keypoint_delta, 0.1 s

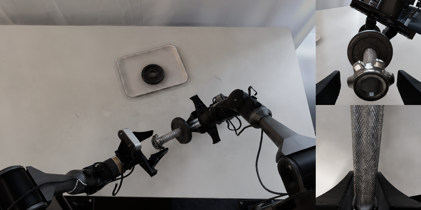R 109 830 293, -53 85 0, 44 27 -86, 25. L -10 783 220, 78 33 53, 60 -17 -78, 70. Camera 930, -1 91 41, 100 1 0

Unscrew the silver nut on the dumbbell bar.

R500500500511507479489493521 L501501497477564497523436505
